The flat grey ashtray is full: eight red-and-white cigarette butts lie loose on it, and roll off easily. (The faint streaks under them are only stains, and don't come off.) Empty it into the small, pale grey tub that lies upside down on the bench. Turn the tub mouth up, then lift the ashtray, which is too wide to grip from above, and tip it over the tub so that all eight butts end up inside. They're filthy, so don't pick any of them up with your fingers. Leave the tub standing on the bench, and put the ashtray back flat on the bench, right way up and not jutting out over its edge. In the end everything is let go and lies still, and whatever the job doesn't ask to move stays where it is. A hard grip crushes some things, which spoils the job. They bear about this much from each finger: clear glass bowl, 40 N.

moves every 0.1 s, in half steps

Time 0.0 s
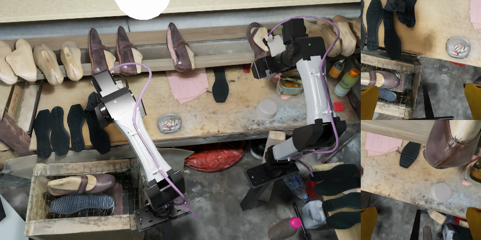C559 R580697424482587545593501536093 L454699376486588545594498533093

R506514493504502501500
R513528489508504502500
R524548482516506502500
R532550484526508503500
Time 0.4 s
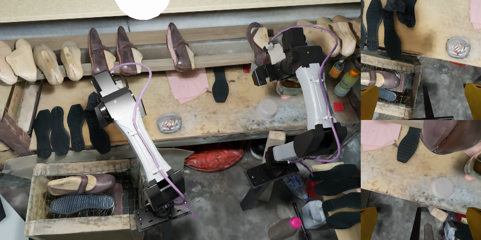C559 R582706419484588545594501533093 L454699376486588545594498533093

R530546490532508505500
R527546501532506505500
R523548513531504507500
R525554515531504507500
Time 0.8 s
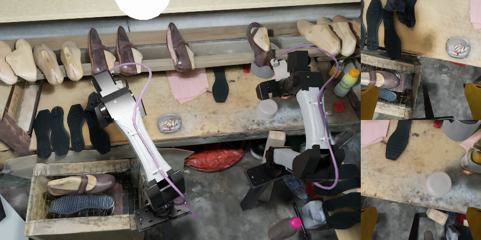C559 R588718415487584553597499526093 L454699376486588545594498533093

R515532519527500506500
R512530522527500506500
R513534529527498506500
R520556524524502505500
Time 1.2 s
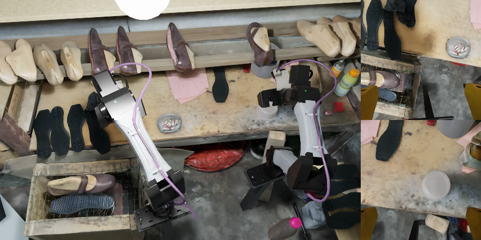C559 R592729415488580558598499522093 L454699376486588545594498533093

R514534523522500504500
R513530529522498502500
R515532535524498503500
R521554535522502502500
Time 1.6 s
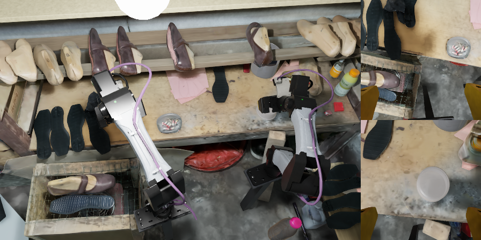C559 R596740416489578561598499518093 L454699376486588545594498533093

R515536529518500503500
R513528535520498502500
R513520541520498502500
R514532537516500501500
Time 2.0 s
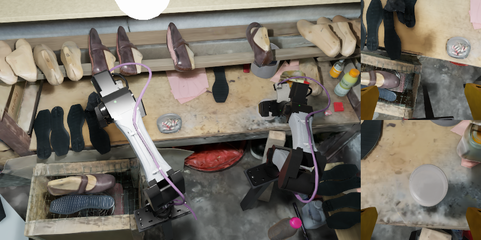C559 R599748418491576564599499515093 L454699376486588545594498533093

R511530534514498502500
R510518532516498501500
R506502529516498501500
R505496526516498501500
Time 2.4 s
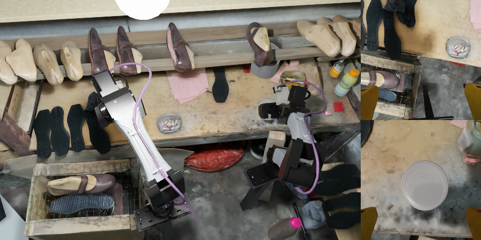C559 R600754420491576565599499514093 L454699376486588545594498533093

R504498524512498501500
R503506520510498501500
R503508518508498502500
R503508518510498503500
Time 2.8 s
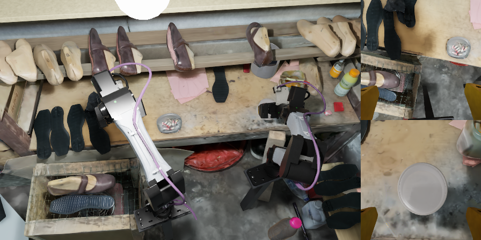C559 R601756421492575565599499513093 L454699376486588545594498533093

R505508518510498503500
R501504517510498503500
R500496515510496501500
R498492514510496501500
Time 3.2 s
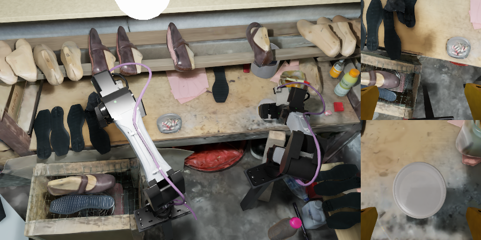C559 R602758422492575566599499512093 L454699376486588545594498533093

R497490512508496500500
R497492510508496502500
R498494508506496502500
R496494507506496502500
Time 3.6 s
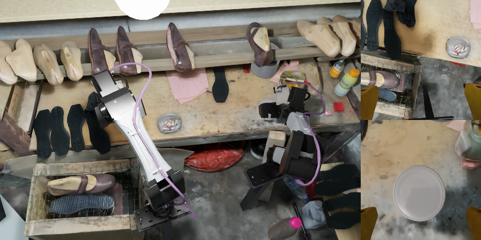C559 R602757423492573568599499513093 L454699376486588545594498533093

R496498505
hold
hold
hold
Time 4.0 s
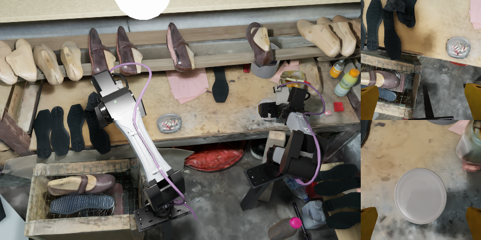C559 R601757424491572569599499514093 L454699376486588545594498533093

hold
hold
R499508512
R494516527
R492530541
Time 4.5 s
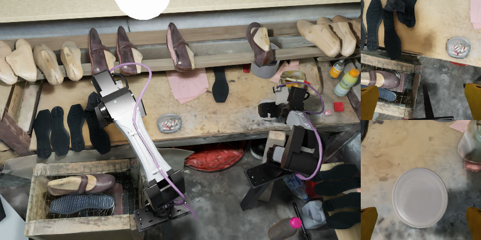C559 R601760425489574567599500515093 L454699376486588545594498533093

R493530548
R496524551507506498500
R504510538507508496500
R506508529507508496500
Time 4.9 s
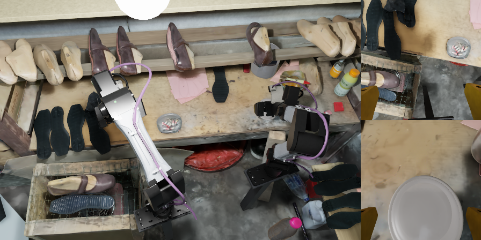C559 R599765431488574566599501517093 L454699376486588545594498533093

R509512521507508496500
R504520514503508497500
R504520509501506496500
R503514511503506497500
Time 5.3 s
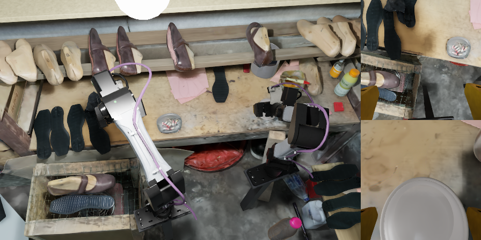C559 R599768432488573567599501516093 L454699376486588545594498533093

R505508512503506497500
R504512507503506497500
R504512507501506496500
R505514505501506498500
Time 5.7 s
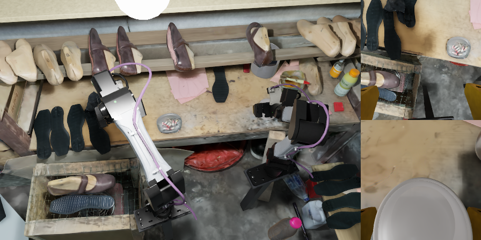C559 R599770433488572568599500516093 L454699376486588545594498533093

R505508505501506498500
R505504504501506498500
R503500503501506498500
R503502503501506498500
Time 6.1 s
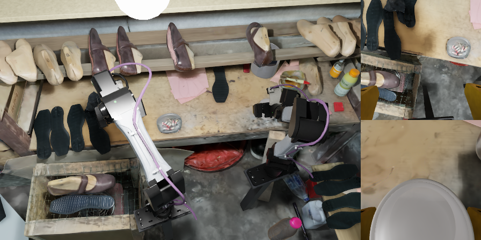C559 R600771433489572569599500516093 L454699376486588545594498533093

R504502501499506498500
R504502501499506498500
R502502501498506499500
hold
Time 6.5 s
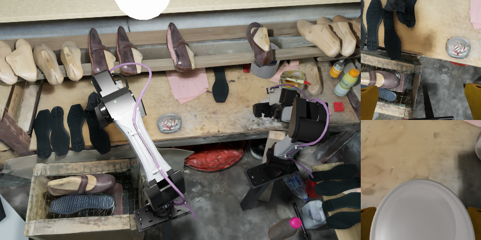C559 R600771433490572569599500515093 L454699376486588545594498533093

hold
hold
hold
hold
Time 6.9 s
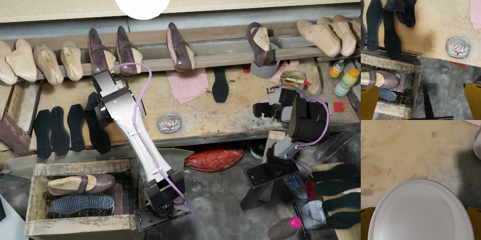C559 R600771433491572569599500513093 L454699376486588545594498533093

hold
R500500500500500500495
R500500500500500500495
R500500500500500500494
R500500500500500500494
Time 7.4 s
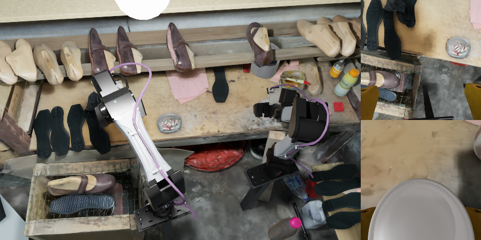C559 R600771433491572569599500513086 L454699376486588545594498533093

R500500500500500500494
R500500500500500500494
R500500500500500500494
R500500500500500500494
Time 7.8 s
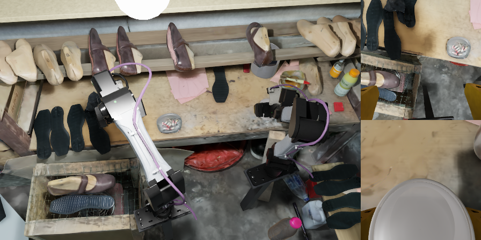C559 R600771433491572569599500513081 L454699376486588545594498533093

R500500500500500500494
R500500500500500500495
R500500500500500500507
hold
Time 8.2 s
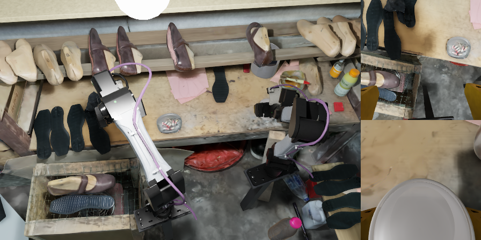C559 R600771433491572569599500513080 L454699376486588545594498533093

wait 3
L504502501
L507504504501502496500
R500492500 L528516512506504487460
R500484500 L548526522510506478460
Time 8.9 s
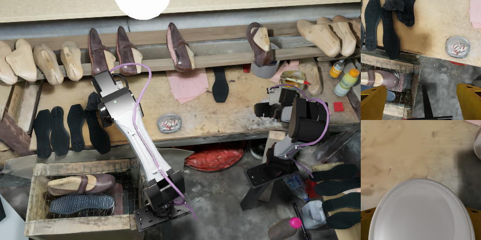C559 R600771433491572569599500513080 L455701376489589544594496533064

R498470499498500501500 L570536532517510470460
R494454498497500503500 L582528540524510465478
R493448502498500506500 L574516540528508468487
R487448502494502513500 L575512544530508467500
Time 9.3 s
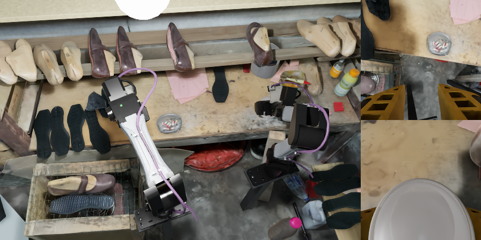C559 R599766433490572569599501513080 L466709380505588548594480528032

R479460494486504521500 L577514549531510465500
R474466488483504524500 L572514546528510468500
R465468486481504530500 L576512547528510467500
R457470483479504536500 L577510549531510465500
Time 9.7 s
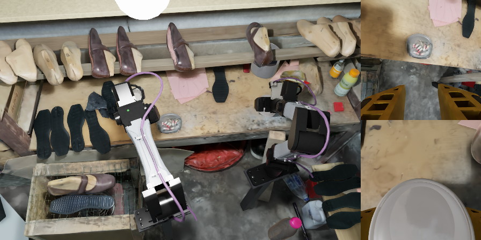C559 R597763432487576564599510509080 L476715384520582554590463522032

R454470485479502536500 L573506544528510467500
R452468484479504538500 L574506546531510465500
R451466484478504540500 L577506549531510463500
R452468484481504538500 L574504546531510465500
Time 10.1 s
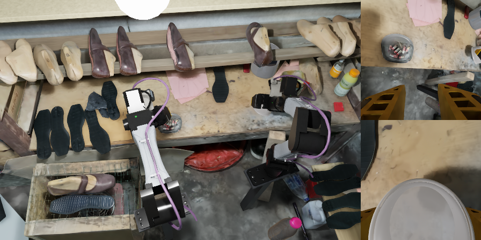C559 R592760431477579557597525503080 L487722389535573559584447515032

R453468482480504540500 L576500549531510463500
R449468481478504541500 L575496551534510462500
R453468482480504540500 L572494546533510466500
R449466481478504541500 L574492546533510464500
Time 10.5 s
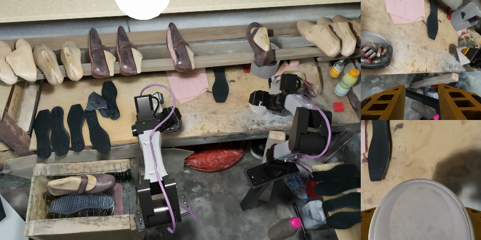C559 R587758430467579552592540497080 L498728394548562562574433509032

R448468479475504545500 L577490551536510462500
R451470482478502541500 L568488546535510466500
R447468481475502543500 L570492547533512464500
R442466477472504546500 L573494550534512462500
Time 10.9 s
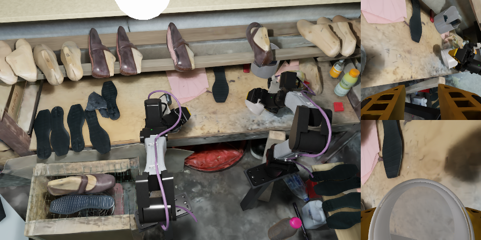C559 R582755428456577546584554489080 L508733399559547566563422500032

R450468479476502539500 L559488540530510469500
R448464479475504543500 L558484537529510471500
R446462478474504549500 L555474539534508470500
R438458476470506554500 L560482536534510470500
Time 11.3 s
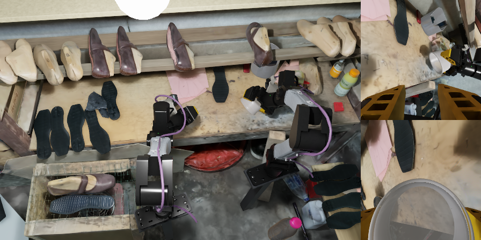C559 R576753426445573541573566480080 L517737404567534566551415493032

R434454477467506557500 L558490529529510471500
R432452474466506559500 L547478526531508473500
R434450477466506559500 L541466524532508476500
R436448476466506559500 L532466518528506481500
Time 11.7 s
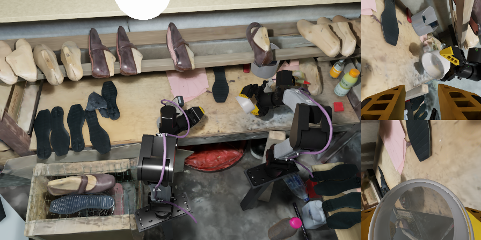C559 R568749424431564534555577466080 L523741407571523566541410487032

R436448476466506561500 L530468513525506484500
R436448477468508562500 L527474508521506485500
R436452476468508560500 L526482505518506487500
R437452474468506560500 L524488505516506488500
